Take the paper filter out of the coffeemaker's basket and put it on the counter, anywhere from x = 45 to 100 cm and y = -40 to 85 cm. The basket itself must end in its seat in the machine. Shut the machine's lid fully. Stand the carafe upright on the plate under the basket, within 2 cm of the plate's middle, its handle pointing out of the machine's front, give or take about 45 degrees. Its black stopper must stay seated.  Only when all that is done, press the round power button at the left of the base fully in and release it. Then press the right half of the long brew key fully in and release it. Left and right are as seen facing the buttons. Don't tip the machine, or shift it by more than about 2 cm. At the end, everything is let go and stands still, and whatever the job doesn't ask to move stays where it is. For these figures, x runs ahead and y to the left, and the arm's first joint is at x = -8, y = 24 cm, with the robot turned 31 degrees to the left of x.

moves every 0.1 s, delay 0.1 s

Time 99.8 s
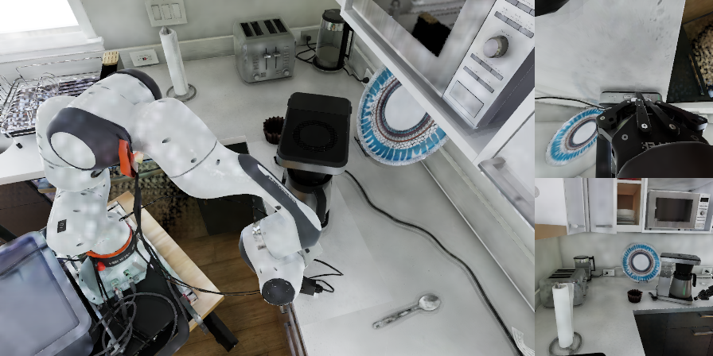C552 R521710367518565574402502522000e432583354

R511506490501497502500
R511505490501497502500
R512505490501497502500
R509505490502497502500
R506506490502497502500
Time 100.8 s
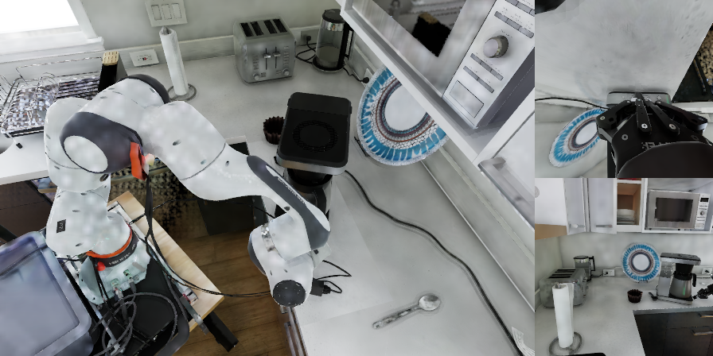C552 R526710367517565574402501522000e435585354

R500505493
R500503497
hold
R500499502
R499498502
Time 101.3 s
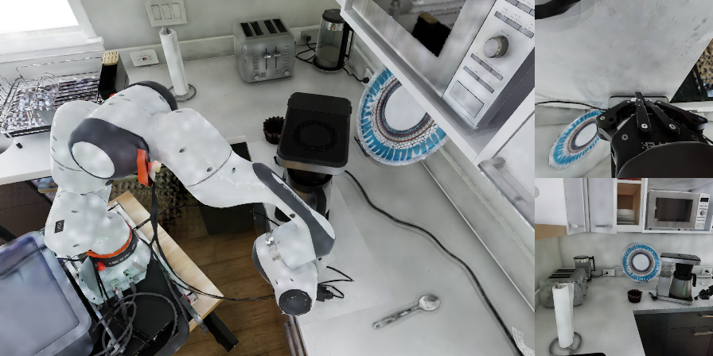C552 R526712364514564575402499519000e438587353

R499498501
R498498500
R498498500
R498498500
R498498500
R498498500
R498498500
R498499500
R498499500
R498499500
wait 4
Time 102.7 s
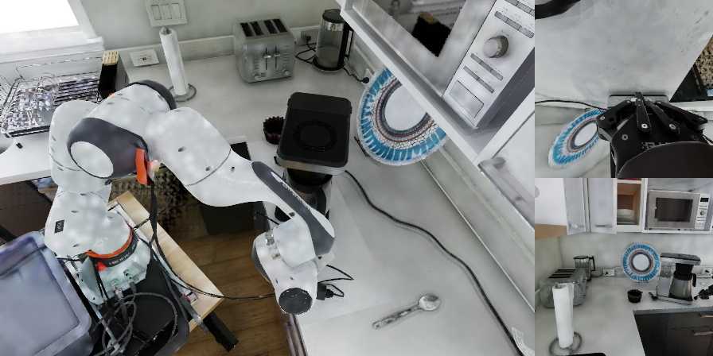C552 R526711365514564576402499519000e438587353

hold
R502501503
R502501506
R503501506
R503501508
R504501510
R505501511
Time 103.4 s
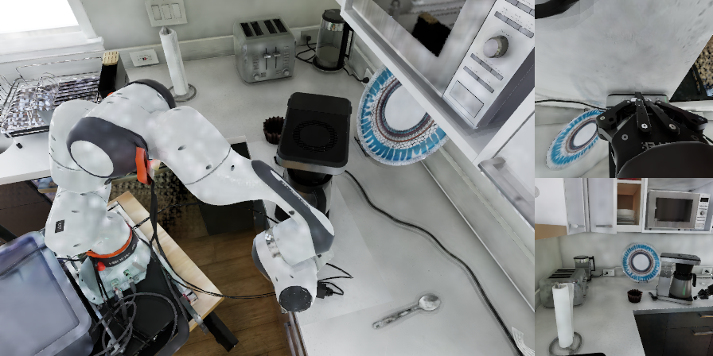C552 R526711366513564576402499518000e437587353

R505501512
R505501510
R505501507
R504501505
R504501504
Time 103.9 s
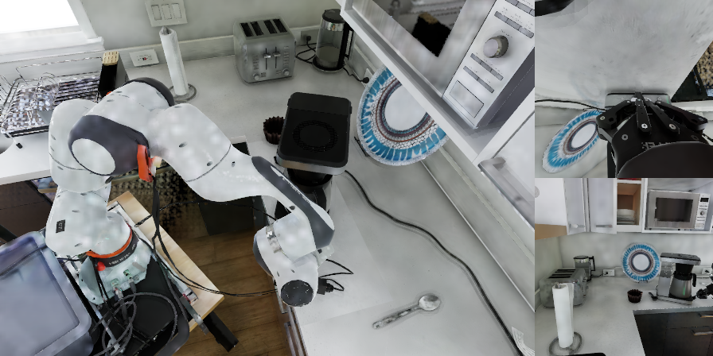C552 R526711368513565575402499518000e437587354

R504501504
R504501505
R504501505
R504500504
R503499503
R503499503
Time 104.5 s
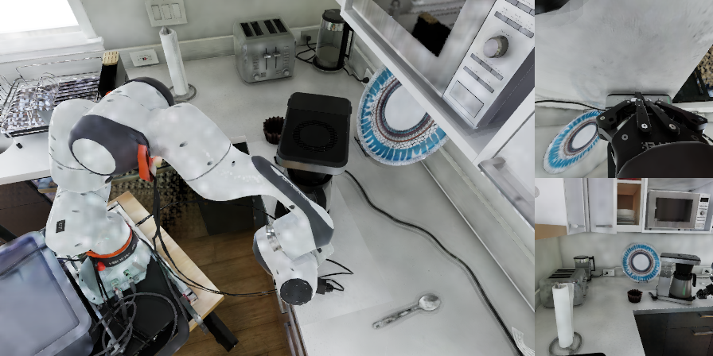C552 R526712368514565575402499519000e437587354

R502499504
R502499504
R502498504
R502498504
R500498495
R498497486
R493489476500499499519
R488480467500499499519
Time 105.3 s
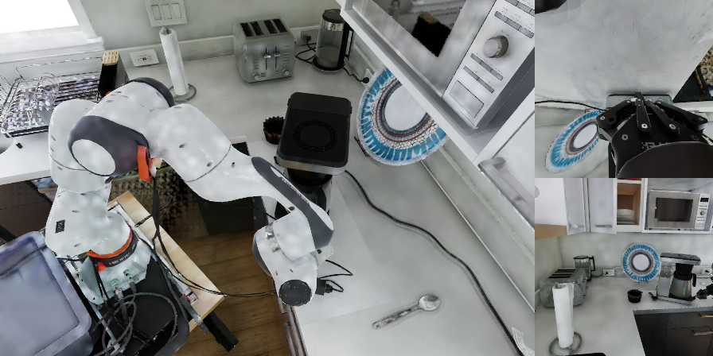C552 R527712368515565575402499520001e437586353

R483471463500498499539
R477465462501497500530
R474462462501497501540
R473462463500498501533
R472463465500498502540
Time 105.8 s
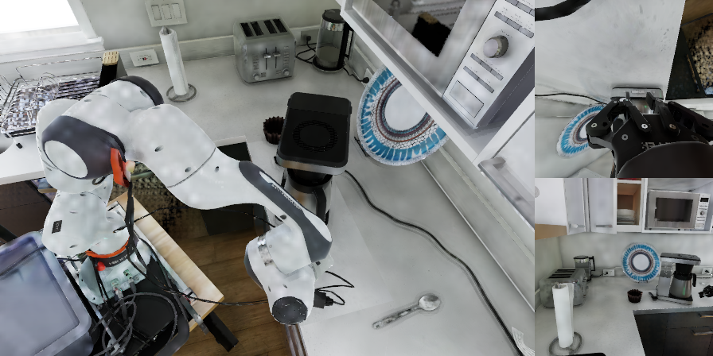C552 R524702356517564575402501521045e431583349

R472464466500498502537
R476474475500497502527
R482485483500497502518
R485495490500497503509
R487501494499497503500
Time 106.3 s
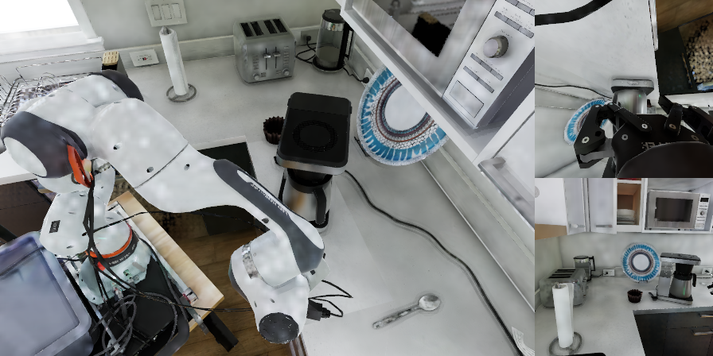C552 R520691348518563575402503521087e424578346

R488503494499497503500
R489503494499497503500
R492501494499498502500
R495500494
R499499496
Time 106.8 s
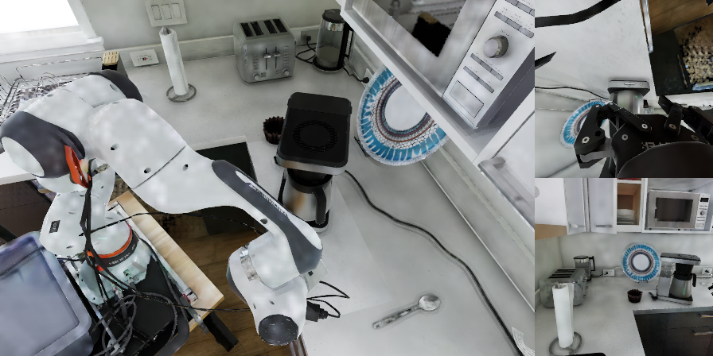C552 R517692347515564575402501519087e423578346

hold
R502499501
R503499501
R502499501
R502499500
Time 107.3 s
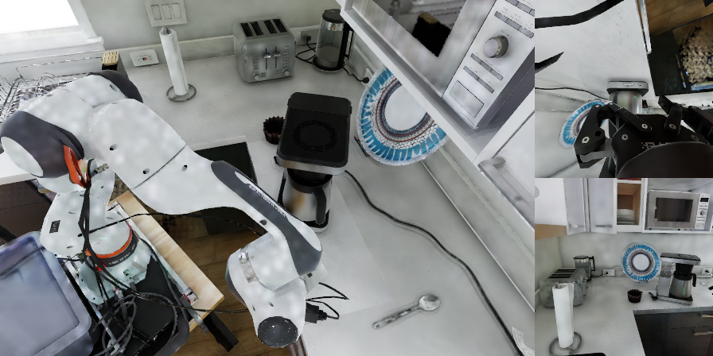C552 R517692347514564575402500519087e423578346

R502499499
R501500499
hold
hold
hold
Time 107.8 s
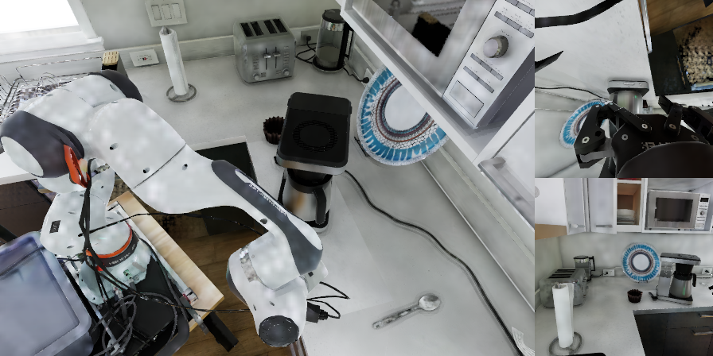C552 R517691347515565575402500519087e423578346

hold
hold
hold
hold
hold
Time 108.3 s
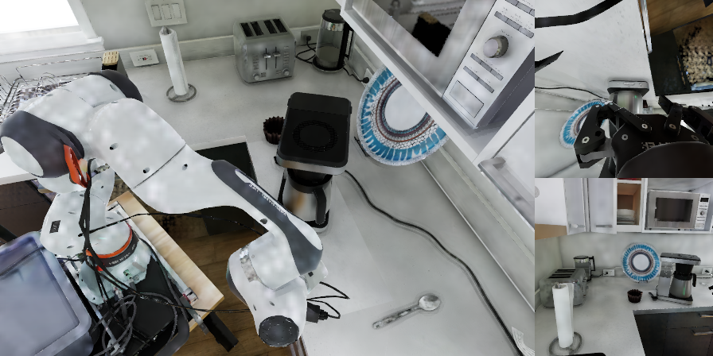C552 R517691347515565575402500519087e423578346

hold
hold
hold
hold
hold
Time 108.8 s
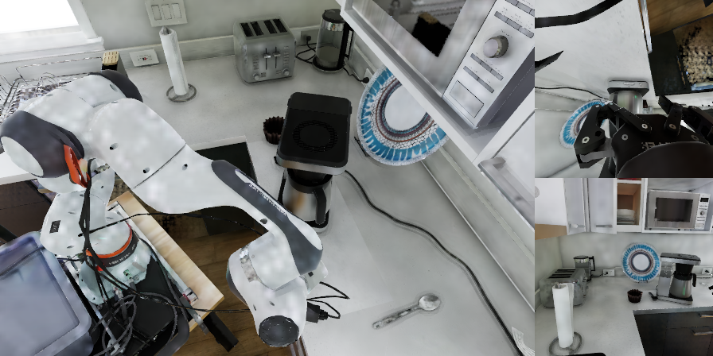C552 R517691347515565575402500519087e423578346

done
